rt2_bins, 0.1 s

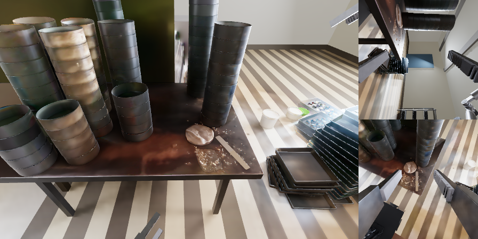R 522 -358 578, 62 28 -73, 41 -91 0, 51. L 305 44 148, 82 -57 1, 0 1 100, 92. Base. Head -4 39. Camera 135 -5 633, 78 -3 -63, -3 -100 1

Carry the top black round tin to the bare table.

0 128 128 128 128 128 128 117 128 128 128 128 128 128 0 132 129 128 128 128
